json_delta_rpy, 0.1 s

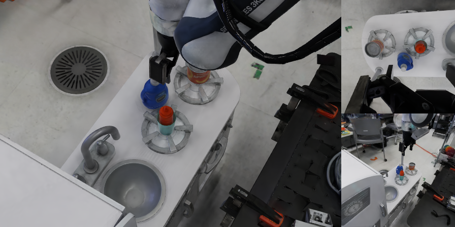R 594 -29 294, 0 -8 -100, -2 100 -8, 88. Camera 298 439 1103, 26 -39 -88, -83 -56 0

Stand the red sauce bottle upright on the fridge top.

{"arm": {"position": {"x": -0.8, "y": 4.2, "z": -22.2}, "rotation": {"roll": 0.7, "pitch": 0.2, "yaw": -0.1}}}
